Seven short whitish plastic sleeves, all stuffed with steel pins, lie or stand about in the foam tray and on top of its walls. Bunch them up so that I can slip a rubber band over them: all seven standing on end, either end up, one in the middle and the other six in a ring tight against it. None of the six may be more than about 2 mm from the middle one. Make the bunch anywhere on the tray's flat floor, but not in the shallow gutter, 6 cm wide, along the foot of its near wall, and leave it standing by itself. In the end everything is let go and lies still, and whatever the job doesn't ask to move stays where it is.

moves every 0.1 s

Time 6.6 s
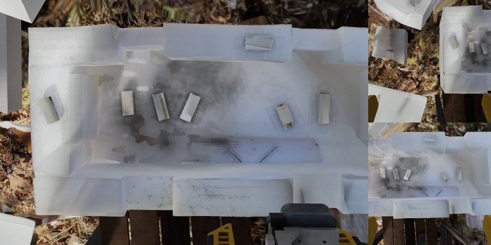C596 R520622211499587550600502499093 L421624208497587549600502504093

R503510503499499501460
R505521506498497502460
R508532511497495502468
R509535516499493501488
R508532519501493500494
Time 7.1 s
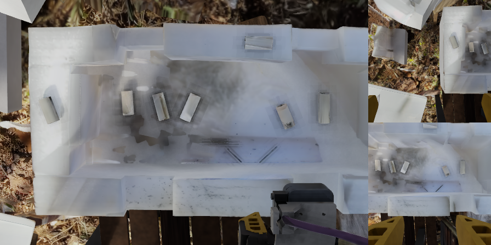C596 R522634212496590543600503501043 L421624208497587549600502504093

R508533521501492500500
R509533522501492500500
R510534523501492500500
R510536522501492500500
R510537522501491499500
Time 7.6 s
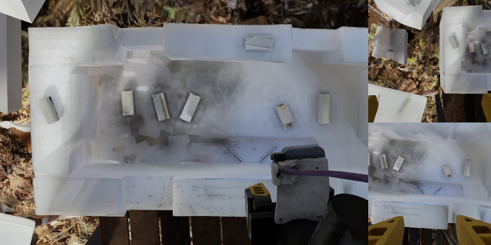C596 R526650217493592538600504508043 L421624208497587549600502504093

R510536522501491499500
R511536522501491499500
R511537522500492499500
R511537521500492500500
R510538520500492500500
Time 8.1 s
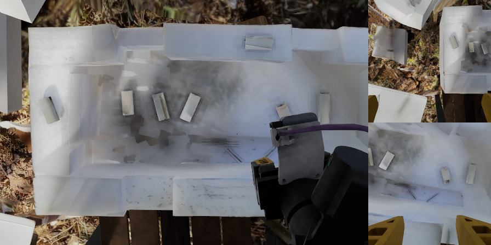C596 R529665222491594533599504516043 L421624208497587549600502504093

R510539519500492500500
R510538518500492499500
R510538518500492499500
R511539518499492499500
R509531515500493499500
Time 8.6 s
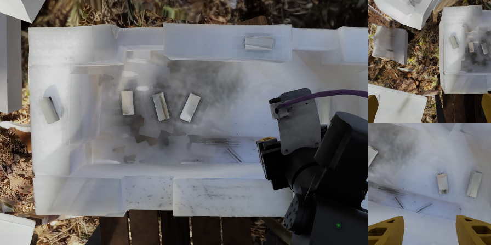C596 R533682228490596528597504524043 L421624208497587549600502504093

R508532513500494500500
R509532511500494499500
R509535510499494499500
R508536507498493500500
R507534505498493500500
